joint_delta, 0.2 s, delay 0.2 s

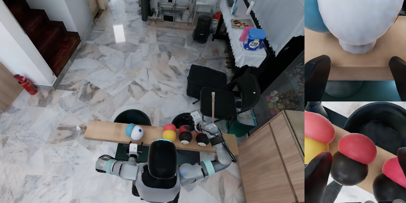R joints -89 -88 62 -1 97 70 8, 315 -199 962, 46 26 -85, 47 -88 -1, 75. L joints -23 64 -91 -19 -39 -38 71, 229 152 810, 95 -2 -33, -3 -100 -1, 68. Camera -145 27 1869, 57 3 -82, 7 -100 1

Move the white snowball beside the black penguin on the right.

R530485487417536419460501 L503529484473510511489501
